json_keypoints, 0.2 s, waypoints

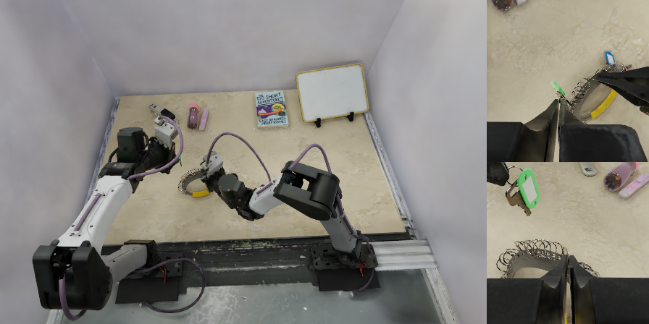R 298 142 92, 78 62 -11, 62 -78 1, 2. L 306 222 163, 66 -46 -59, -57 -82 2, 2. Camera -149 13 879, 52 -2 -86, -4 -100 -1
{"right": {"points": [204.3, 67.8, 105.5, 291.1, 150.3, 92.1, 304.7, 133.1, 92.2]}, "left": {"points": [227.4, 277.2, 234.2, 300.1, 212.5, 163.1, 312.4, 230.5, 162.7]}}

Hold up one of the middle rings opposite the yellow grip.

{"right": {"points": [204.2, 67.8, 105.4, 291.7, 149.5, 92.0, 304.1, 133.8, 92.1]}, "left": {"points": [229.3, 278.7, 233.2, 303.8, 215.2, 163.0, 315.1, 231.7, 163.0]}}
